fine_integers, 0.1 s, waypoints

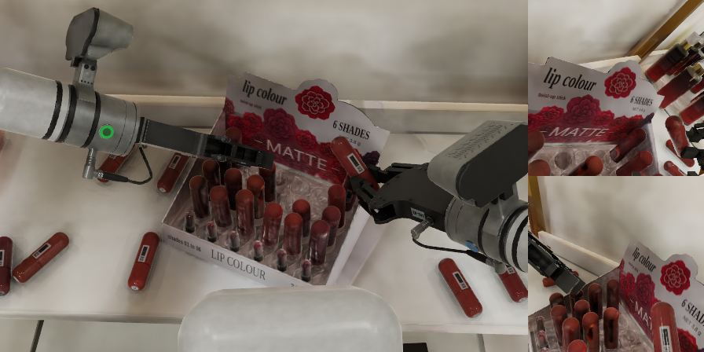R 415 -83 101, 67 58 -46, 66 -75 3, 21. L 423 50 124, 20 -84 -51, -59 -52 62, 43. Camera -105 16 722, 64 2 -77, 4 -100 0
41537,-8285,10080,-22638,-8759,-13859,2087,42300,4958,12397,20856,-5768,5941,4338

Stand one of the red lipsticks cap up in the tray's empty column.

42321,-3727,10632,-20481,-8959,-15248,1006,42945,2915,13199,19438,-4703,5124,4195
